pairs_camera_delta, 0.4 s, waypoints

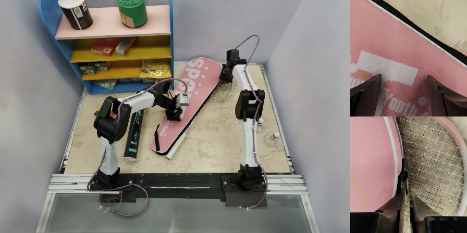R 281 -209 1175, -3 3 100, 95 32 2, 5. L 25 -13 1038, 77 33 55, 0 86 -51, 60. Camera 954, 0 -49 -87

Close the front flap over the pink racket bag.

R: position x=+1 y=-1 z=+0 rotation rx=+0.0 ry=+0.8 rz=+0.4 grip=-5 | L: position x=+1 y=+10 z=+0 rotation rx=-1.5 ry=-0.3 rz=+1.3 grip=+1
